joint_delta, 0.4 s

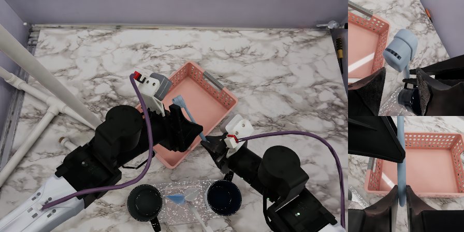R joints 31 65 37 11 -15 -5, 292 -74 193, 64 71 -28, 74 -67 0, 12. L joints -40 85 62 5 10 -35, 320 -30 235, 59 -74 -32, -49 -65 58, 46. Camera 148 0 756, 34 1 -94, 2 -100 0

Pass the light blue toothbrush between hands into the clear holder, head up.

R497502500493484499488 L499496499536498509501
